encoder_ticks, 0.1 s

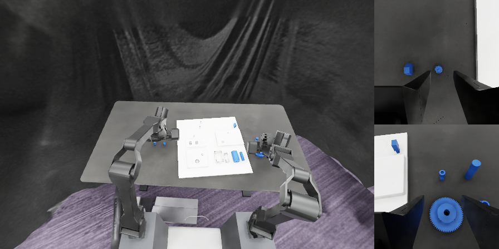R joints -21 89 42 2 -13 -11, 377 -357 69, 71 -5 -70, -8 -100 -2, 50. L joints -12 112 83 -43 -3 -13, 426 170 65, 31 -1 -95, 3 -100 2, 30. Camera -90 22 844, 62 2 -78, 0 -100 -2
1804,3061,2524,2066,1903,1924,50,1914,3320,2991,1553,2015,1898,30

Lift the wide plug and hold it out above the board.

1804,3061,2524,2066,1903,1924,50,1906,3347,3077,1449,2005,1785,31
